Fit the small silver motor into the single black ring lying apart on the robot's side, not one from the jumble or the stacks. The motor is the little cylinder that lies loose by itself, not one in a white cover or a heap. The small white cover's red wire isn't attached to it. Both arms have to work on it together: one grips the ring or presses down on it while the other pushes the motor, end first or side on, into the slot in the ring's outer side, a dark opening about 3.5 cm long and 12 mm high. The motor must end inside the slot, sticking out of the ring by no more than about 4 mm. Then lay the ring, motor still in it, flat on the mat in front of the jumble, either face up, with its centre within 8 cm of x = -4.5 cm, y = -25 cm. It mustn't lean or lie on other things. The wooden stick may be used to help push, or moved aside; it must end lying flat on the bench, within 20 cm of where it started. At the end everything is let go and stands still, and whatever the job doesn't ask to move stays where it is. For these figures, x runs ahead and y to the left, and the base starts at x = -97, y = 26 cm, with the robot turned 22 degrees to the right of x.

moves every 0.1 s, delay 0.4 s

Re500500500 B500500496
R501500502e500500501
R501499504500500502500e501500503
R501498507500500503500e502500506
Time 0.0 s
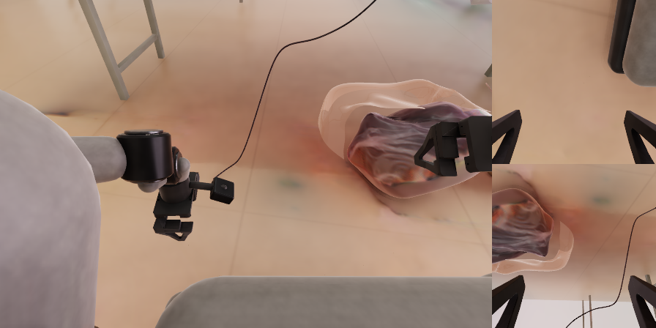C546 R575571319500583556400500500090e616566234 L465621322498600497503497400090e413531271

R501497509500501503500e502500508
R501496512500501504500e502500509
R501495514501501505500e503500511
R501494515501501506500e503500512
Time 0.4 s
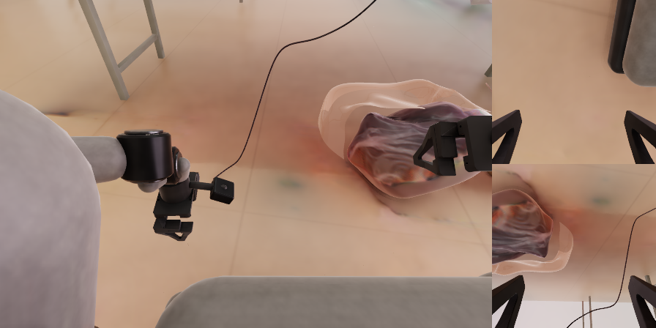C546 R576571320499584555400499500090e617566235 L465621322498600497503497400090e413531271

R500493516500502506500e503499513
R500492518500502507500e503498515
R499491520501501507500e503497516
R498491521500501507500e503497517
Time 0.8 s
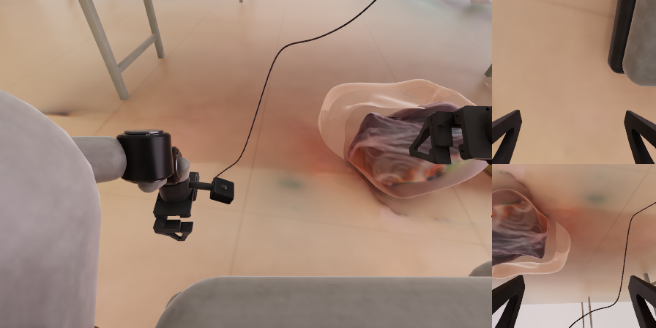C546 R575571325495584554400494500090e618565239 L465621322498600497503497400090e413531271

R496491521500501507500e503496518
R495490521500500507500e503494519
R493489521500500508500e502493519
R492490522499500507500e502492520
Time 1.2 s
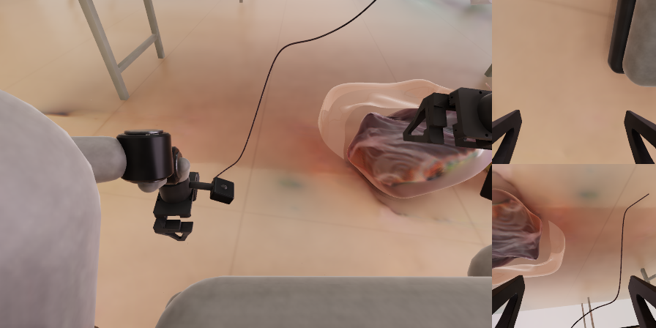C546 R574569332488584552401485501090e619564246 L465621322498600497503497400090e413531271

R490489522499500506500e502490521
R489489521499499506500e501489520
R487488520499499506500e500488520
R485490519499499505500e500487519
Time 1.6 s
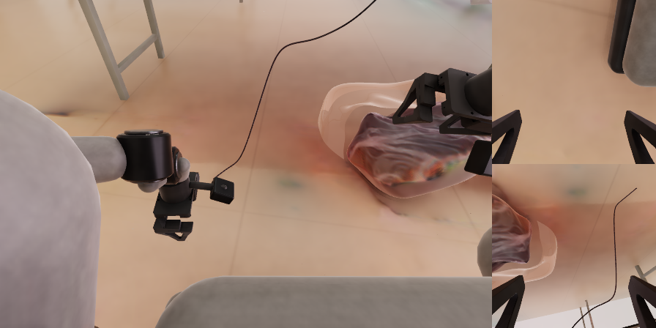C546 R571568340480585549403476501090e620561253 L465621322498600497503497400090e413531271

R483490517499499504500e499484518
R483491515498498504500e499483518
R482492514498498503500e498482517
R481493513498499502500e497481516
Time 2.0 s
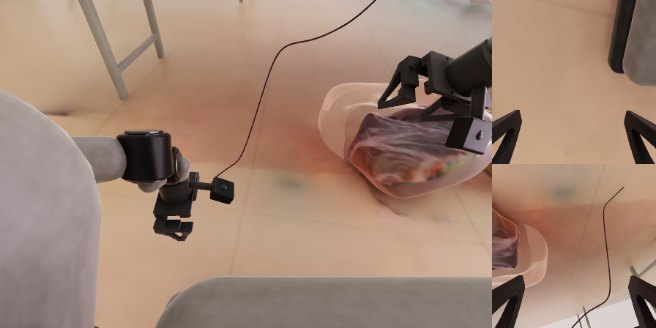C546 R566566347473585545405470500090e620556261 L465621322498600497503497400090e413531271

R480494510498498501500e496480515
R481496508498498500500e496479513
R481497506498498499500e495478511
R481498503498498499500e495478510
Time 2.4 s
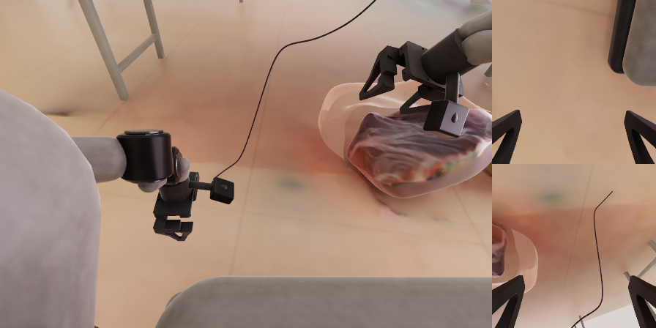C546 R558566351470587540406467500090e620549267 L465621322498600497503497400090e413531271

R483500501498499498500e494478508
R484502500498499497500e494478506
R486505498499498496500e493478505
R488505497499498496500e493478503
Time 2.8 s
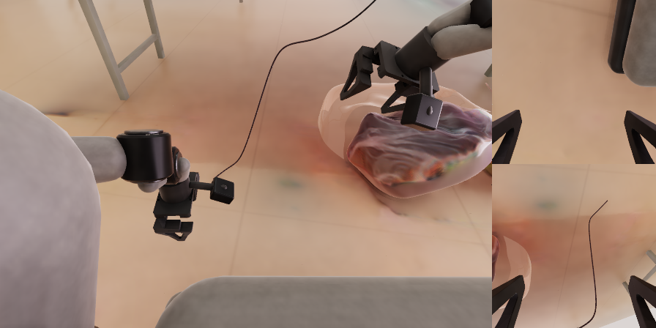C546 R551567352470589533405469498090e618541272 L465621322498600497503497400090e413531271

R491506495499499495500e493479502
R493507495499500495500e493480501
R495508494499499495500e493480499
R497510494499499494500e493481499
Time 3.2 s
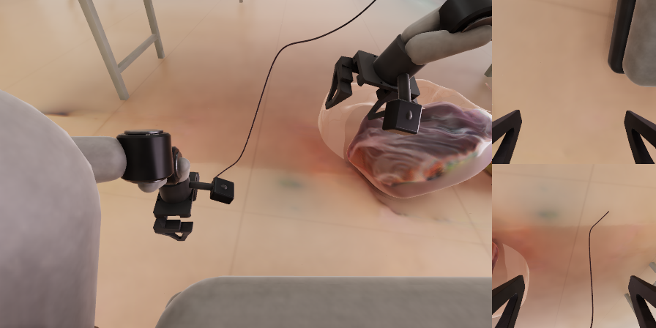C546 R546572350475592528403474497090e616532274 L465621322498600497503497400090e413531271

R500509494500500494500e493482497
R500509493500500494500e494484496
R503509493500500494500e494485495
R505509494500500495500e495486495
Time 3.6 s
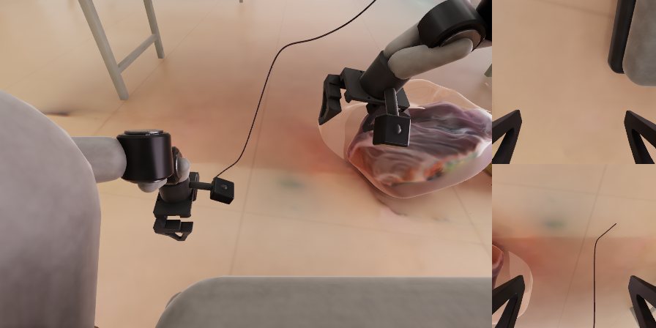C546 R545577346483595524402483498090e613525273 L465621322498600497503497400090e413531271

R505508494501500495500e495487495
R506508495501500495500e495489495
R506507495501500496500e496491496
R506506496500500496500e496492497
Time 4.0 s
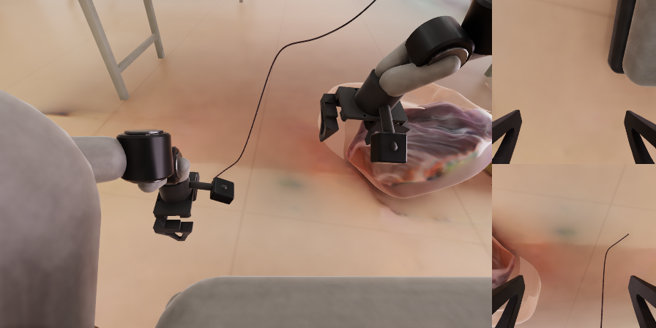C546 R546582342491597522400491498090e611519271 L465621322498600497503497400090e413531271

R506505497500501497500e497493497
R504503499501501497500e497494498
R502502500e498496499
Re499498500
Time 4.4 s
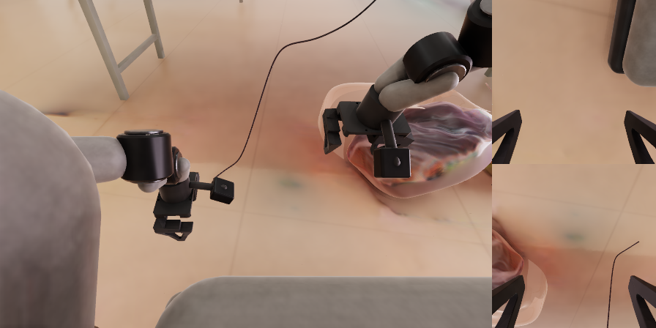C546 R549586339497598522400498498090e610515269 L465621322498600497503497400090e413531271

Re499499501
hold
hold
hold
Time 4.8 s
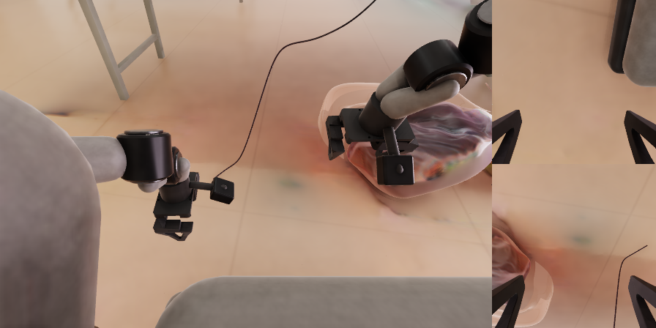C546 R551587338500597522400501499090e609513268 L465621322498600497503497400090e413531271

hold
hold
hold
L500496500499496499500
L500491501499491499500
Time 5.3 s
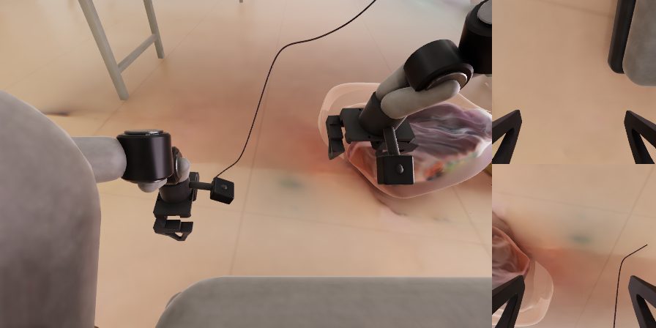C546 R551587338500597523400500499090e609513268 L465621322498600497503497400090e413531271

L501479504498481498488
L503472503496473497488
R500500500500500500460 L503466504496469496482e502497509
R500500500500500500460 L505467502495468495489e501504511
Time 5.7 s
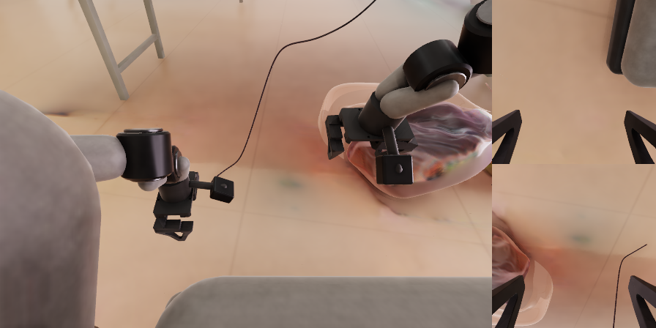C546 R551587338500597523400500499090e609513268 L465620323499600496509496400090e413531271

R500500499500500500460 L502465504494466496483
R500500499500500500472 L501463508495464496490
R500500500500499500488 L503467498492465495486e513459498
L502458505493462496492e519441491
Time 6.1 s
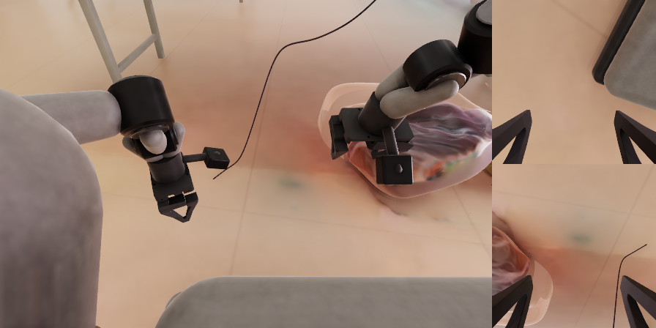C546 R551587338500597523400500499055e609513268 L466607323508599491548488413065e413531273

L500453516499465498490e520442489
L498459517501471499495e519452487
L498474512502484500500
L502486507501493500500
